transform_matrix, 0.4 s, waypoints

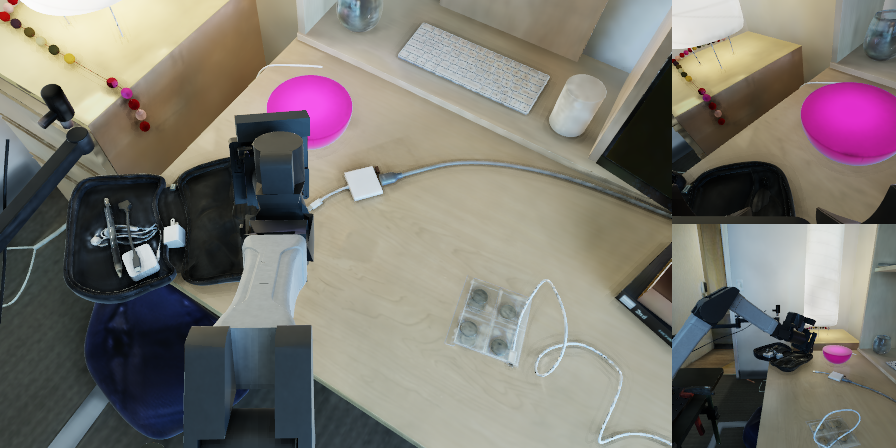R 509 365 94, 62 67 -41, 68 -72 -13, 56. Camera 152 23 774, 43 26 -87, 51 -86 0
matrix: 0.380 0.683 0.624 0.509 0.200 -0.719 0.666 0.365 0.903 -0.129 -0.410 0.094; gripper: 0.056

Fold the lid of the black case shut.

matrix: 0.437 0.668 0.602 0.500 0.251 -0.734 0.631 0.357 0.863 -0.125 -0.489 0.043
